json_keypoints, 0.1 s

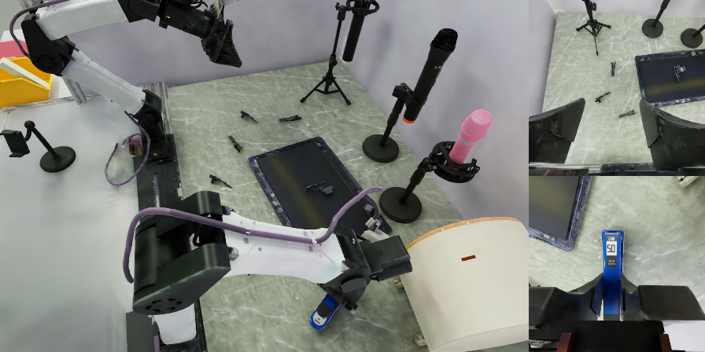R 336 -314 58, 31 21 -93, 53 -84 -1, 25. L 271 275 274, 87 -5 -49, -3 -100 6, 86. Camera 118 -482 741, 19 59 -79, 96 -29 1
{"right": {"points": [298.8, -338.5, 169.1, 324.1, -295.0, 57.9, 348.0, -332.8, 57.6]}, "left": {"points": [166.1, 281.3, 332.2, 269.5, 222.4, 277.0, 272.2, 327.9, 270.7]}}

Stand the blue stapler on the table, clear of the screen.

{"right": {"points": [302.1, -344.7, 156.4, 341.3, -311.6, 47.5, 351.2, -329.0, 47.6]}, "left": {"points": [166.2, 281.3, 332.3, 269.6, 222.4, 277.2, 272.2, 327.9, 270.8]}}
